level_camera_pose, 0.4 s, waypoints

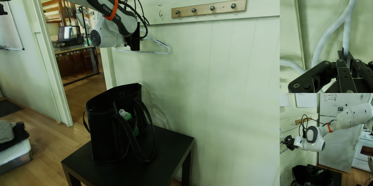R -1 84 1028, 56 11 82, -9 99 -8, 10. Camera 197, -3 38 92, 100 8 0
R500521507556511582491599492010

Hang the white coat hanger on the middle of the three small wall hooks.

R499524505557511581491599493000
